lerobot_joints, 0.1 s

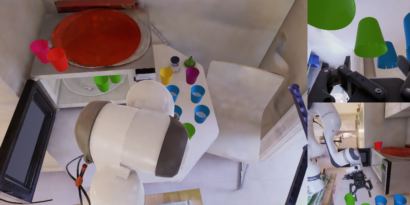R joints -40 6 14 -151 -96 145 144, 381 -264 118, 11 -66 -74, 99 17 0, 87. Camera -96 -73 1093, 54 -7 -84, -13 -99 0
{"j1.pos": -39.6, "j2.pos": 5.5, "j3.pos": 14.2, "j4.pos": -151.1, "j5.pos": -95.7, "j6.pos": 145.4, "j7.pos": 143.6, "grip.pos": 99}

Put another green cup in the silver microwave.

{"j1.pos": -39.5, "j2.pos": 7.3, "j3.pos": 14.2, "j4.pos": -150.5, "j5.pos": -97.6, "j6.pos": 144.7, "j7.pos": 145.1, "grip.pos": 100}
